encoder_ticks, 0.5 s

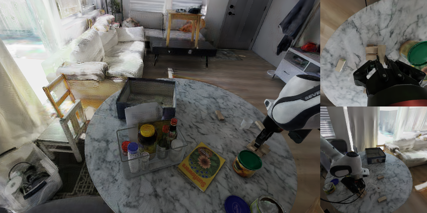R joints -26 14 -4 -142 2 157 -30, 415 -240 56, 0 -1 -100, 2 100 -1, 24. Camera 361 420 600, 59 -51 -63, -61 -79 7
1753,2212,2006,437,2074,3829,1702,24

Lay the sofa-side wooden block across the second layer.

1746,2223,2009,443,2079,3834,1686,0
